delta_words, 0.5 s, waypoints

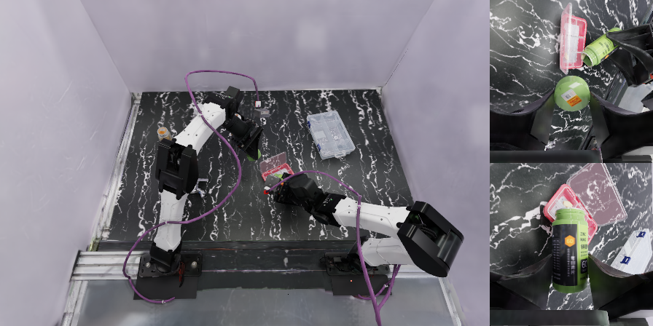R 145 891 420, -41 62 67, 34 -58 74, 49. L 16 826 517, 66 73 -15, 44 -55 -71, 48. Camera 952, -1 87 50, 100 2 0

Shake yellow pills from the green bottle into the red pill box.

R right 2 up 4 away 8 tipaway 5 ccw 8 tipright 8 close 42 L right 0 tipaway 0 close 44
